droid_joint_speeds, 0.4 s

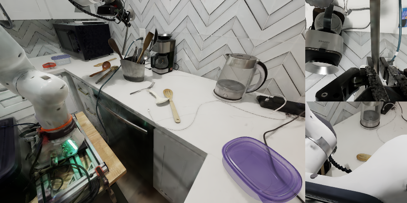R joints 24 -18 -1 -121 -10 144 16, 579 231 355, 62 17 -77, -23 97 3, 13. Camera 42 -592 411, 55 60 -58, 73 -68 0

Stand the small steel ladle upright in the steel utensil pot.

[0.03, 0.02, -0.03, 0.01, 0.02, 0.02, -0.09, 1.00]
